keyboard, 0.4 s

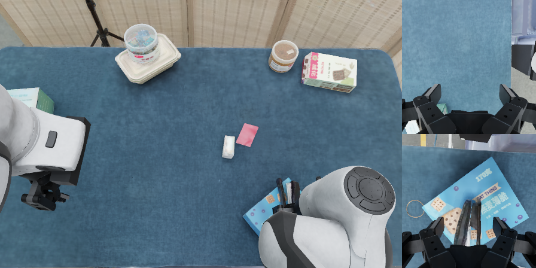R 242 724 70, 2 100 0, -100 2 -6, 72. L -237 516 124, 0 100 0, -8 0 -100, 85. Camera 827, 1 93 36, 100 -1 0

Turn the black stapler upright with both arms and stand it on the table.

R> f14 s1
